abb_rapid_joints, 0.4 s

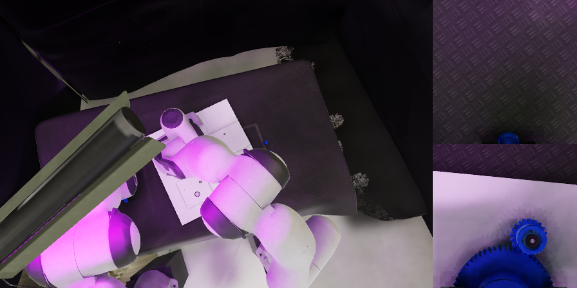R joints 31 33 -6 -124 8 157 50, 511 -22 29, 1 1 -100, 22 -97 0, 42. L joints -12 26 5 -141 -10 167 40, 461 211 19, 0 0 -100, 13 -99 0, 12. Camera 194 -61 1257, 20 -7 -98, -32 -95 0
T_ROB_R: MoveAbsJ [30.9,33.4,-6.1,-123.6,8.5,157.1,50.3], vmax, fine, tool0;
T_ROB_R: g_MoveTo 42.3;
T_ROB_L: MoveAbsJ [-12.3,26.0,5.2,-141.4,-10.1,167.2,40.3], vmax, fine, tool0;
T_ROB_L: g_MoveTo 12.4;

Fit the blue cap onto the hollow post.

T_ROB_R: MoveAbsJ [31.3,24.9,-7.6,-127.5,6.7,152.3,51.1], vmax, fine, tool0;
T_ROB_L: MoveAbsJ [-13.3,23.0,6.3,-142.4,-9.3,165.1,39.6], vmax, fine, tool0;
T_ROB_L: g_MoveTo 0.0;
